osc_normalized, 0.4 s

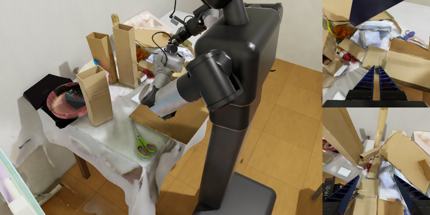R 433 -306 192, 77 25 -59, 28 -96 -4, 103. L 371 -228 94, 36 -68 -64, -88 -47 1, 14. Camera -185 788 928, 37 -61 -70, -86 -52 0

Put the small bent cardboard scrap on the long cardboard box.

[0.000, 0.000, 0.000, 0.000, 0.000, 0.000, -1.00, -0.001, -0.001, -0.001, 0.000, 0.000, -0.002, 1.00]
